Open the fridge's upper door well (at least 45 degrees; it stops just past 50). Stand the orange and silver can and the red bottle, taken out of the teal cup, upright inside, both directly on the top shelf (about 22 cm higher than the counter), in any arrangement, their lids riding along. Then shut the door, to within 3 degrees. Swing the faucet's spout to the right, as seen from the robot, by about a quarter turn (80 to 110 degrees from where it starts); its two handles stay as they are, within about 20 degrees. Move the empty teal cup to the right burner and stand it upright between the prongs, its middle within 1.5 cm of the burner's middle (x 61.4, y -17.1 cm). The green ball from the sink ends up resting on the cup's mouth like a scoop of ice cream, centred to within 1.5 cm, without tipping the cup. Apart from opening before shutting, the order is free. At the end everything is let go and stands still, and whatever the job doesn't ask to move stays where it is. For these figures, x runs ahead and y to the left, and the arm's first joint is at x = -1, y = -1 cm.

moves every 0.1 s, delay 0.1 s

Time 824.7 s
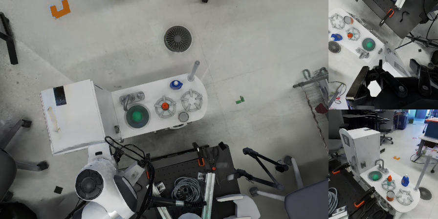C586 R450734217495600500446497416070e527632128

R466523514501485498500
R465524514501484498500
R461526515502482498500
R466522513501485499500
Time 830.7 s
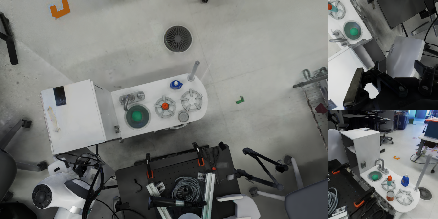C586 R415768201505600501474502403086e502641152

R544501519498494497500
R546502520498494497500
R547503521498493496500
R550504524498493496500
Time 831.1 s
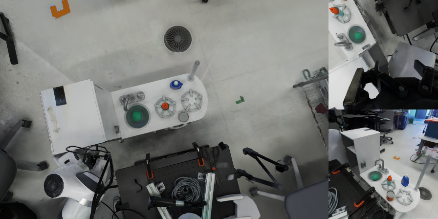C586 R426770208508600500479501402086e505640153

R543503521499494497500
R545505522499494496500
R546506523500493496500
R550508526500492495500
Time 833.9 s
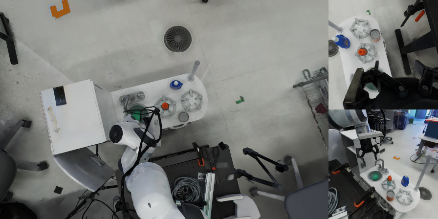C586 R490808245541591500502499400086e503657181

R526533520501499494500
R526535520501499493500
R527537521501499493500
R529540522502499492500
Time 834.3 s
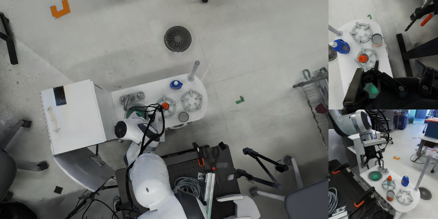C586 R497816248545589500503499400086e501663186

R525534520502499493500
R526536520502499493500
R527537521501499492500
R530540523501499492500
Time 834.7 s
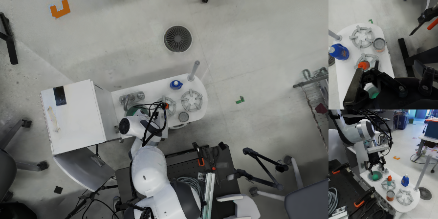C586 R504827252552586500503499400086e498673192

R526533520501499493500
R527534520502499492500
R526532519502499492500
R526530518502499492500
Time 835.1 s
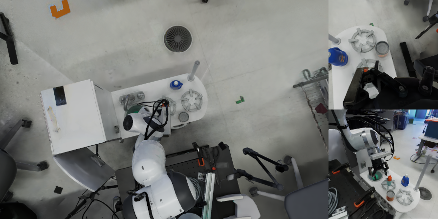C586 R509835256556583501503499400086e496681196

R524527517501499493500
R522522515501499494500
R520518514501499494500
R519514512501499494500
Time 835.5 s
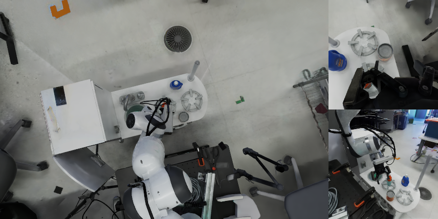C586 R513843259559581501504499400086e494689198

R517511511501499495500
R517509509501500495500
R516508508501500495500
R517507508500500495500
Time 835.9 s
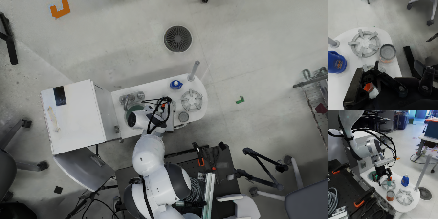C586 R515846260561579502504499400086e494694200

R517507507500500495500
R515505506500500495500
R514503505500500496500
R513501505500500496500
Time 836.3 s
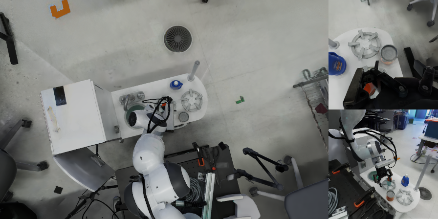C586 R517848261562579502504499400086e494696200

R512500504500500497500
R512499504500500497500
R512499503500500497500
R511500503
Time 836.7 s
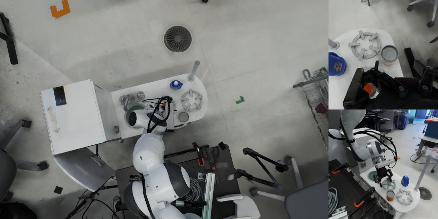C586 R517848262563578502505499400086e494697200

R507501502
R503501501
hold
hold
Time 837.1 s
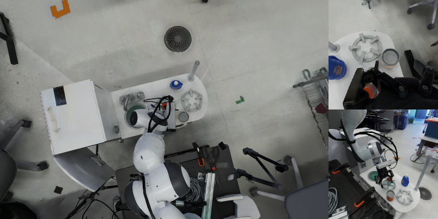C586 R520848262564576503505499400086e494698201

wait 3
R506510501500499500500
R513520503500497500500
R518531504500496500500
R521539506500496501500
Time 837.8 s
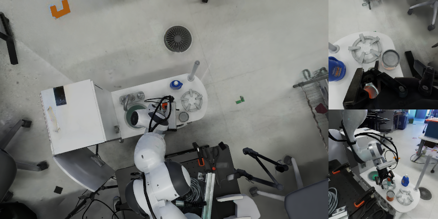C586 R522850263565576503506499400086e495700201

R515533507501497502500
R510532507501497502500
R505529508502497502500
R502527507502497502500
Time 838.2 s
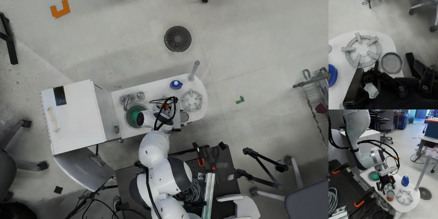C586 R528859262565576503507498400086e496707203

R501523507502498502500
R501521506501498502500
R501518506501498502500
R501516506501498502500
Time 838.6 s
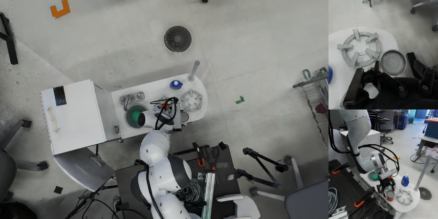C586 R529865263566575504508498400086e497713204

R500515505501498502500
R500515505501498502500
R499514505501499503500
R499514504501499503500
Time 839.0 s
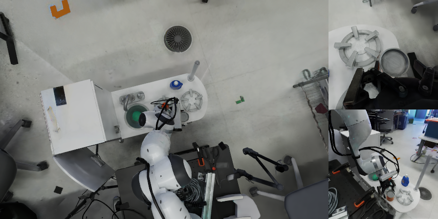C586 R529868263566575504509498400086e497716204

R499511504501499503500
R499508504501499503500
R498506504
R497504504
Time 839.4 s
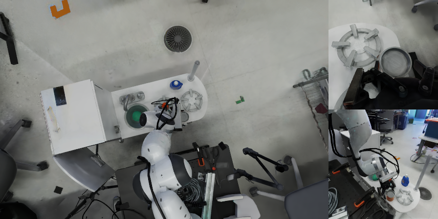C586 R530871263566575504509498400086e498718204

R497504503501499502460
R497504503501499502460
R499503502501499502460
R500502501501499501460
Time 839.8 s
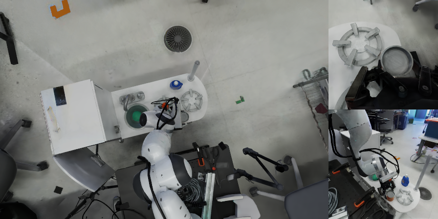C586 R529871264565576505509499400069e498719204

R500501501500500500460
R500501499500500500460
R500501499500500500460
hold
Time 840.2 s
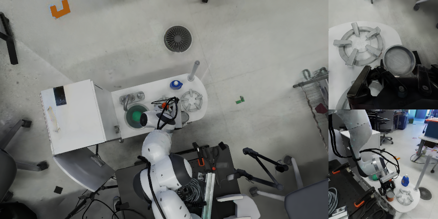C586 R529871264564576506510500401063e498718204

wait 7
R501485497
R502470494
R495448489499494501490
R487427483498488502490
R477416478497481502490
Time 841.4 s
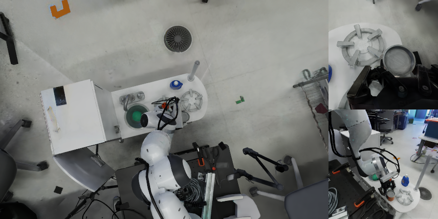C586 R529868265563577509513501401063e496714203

R481430476496486502490
R478433471496484502490
R477437470495481502490
R475436471495476503490
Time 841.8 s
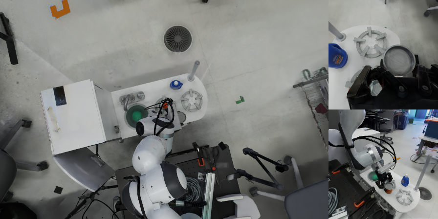C586 R521849262558579520533499406063e491695198

R472434471495474503490
R471433471495474503490
R470435471495474504490
R470436472496474504490
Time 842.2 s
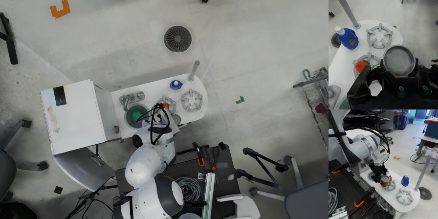C586 R513837259550581530555497417063e488682191

R469439472496473504490
R469442472497473503490
R466446472498473503490
R464449472498473503490
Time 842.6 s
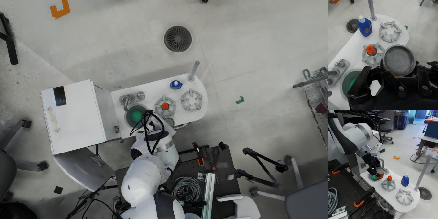C586 R503823253536584539576497435063e488669183

R462453472499473503490
R461456473500472503490
R460460473502473503490
R458464474502473503490
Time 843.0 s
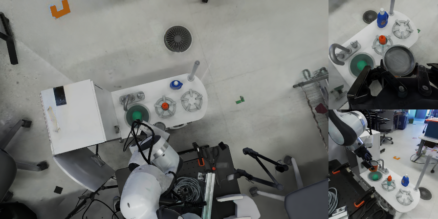C586 R491813247522586546591498459063e491659175

R467471480503480502490
R465474481503480502490
R463476480505479502490
R468479484505482502490
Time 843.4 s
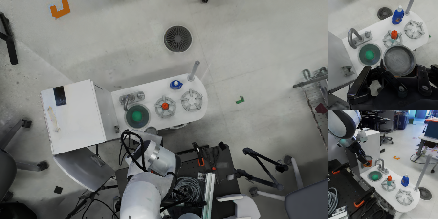C586 R481808241510587549598500480063e493654171

R465481484506481503490
R462481485507479503490
R467482488508482503490
R464484487509482503490
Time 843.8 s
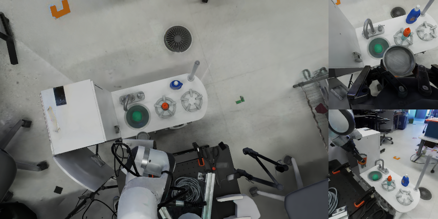C586 R471807235499586550600501500063e494652169

R461486486509480503490
R465487487509482503490
R461488487509481504490
R459489487509480504490
